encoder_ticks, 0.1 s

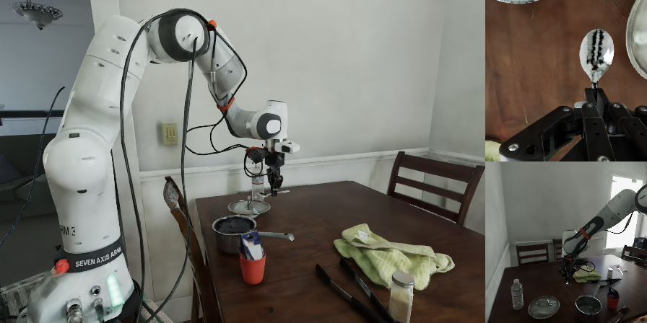R joints -15 25 14 -112 -5 138 35, 622 -19 156, 1 4 -100, 55 83 4, 8. Camera -137 -623 498, 68 70 -22, 71 -71 -3
1873,2335,2204,772,1994,3619,2444,8

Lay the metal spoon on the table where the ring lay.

1914,2428,2170,905,1962,3574,2510,0
